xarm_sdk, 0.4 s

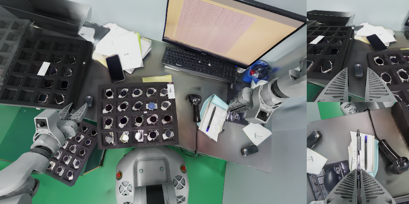R 473 -377 119, 0 0 -100, 51 86 0, 7. L 540 324 104, 76 -8 -64, -11 -99 0, 52. Base. Head -16 52. Camera 354 28 705, 29 -7 -95, -8 -100 5
right.set_servo_cartesian([472.7, -376.5, 119.0, 179.9, 0.2, 149.2])
right.set_gripper_position(46)
left.set_servo_cartesian([540.2, 323.8, 103.9, -179.9, -50.2, -6.2])
left.set_gripper_position(370)
base.move(0.0, 0.0, 0.0)
head.move(-16.5, 52.3)

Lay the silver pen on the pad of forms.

right.set_servo_cartesian([477.1, -372.8, 103.4, 179.4, 0.5, 149.8])
right.set_gripper_position(29)
left.set_servo_cartesian([540.1, 323.8, 103.8, -179.9, -50.3, -6.2])
left.set_gripper_position(384)
head.move(-16.5, 52.2)
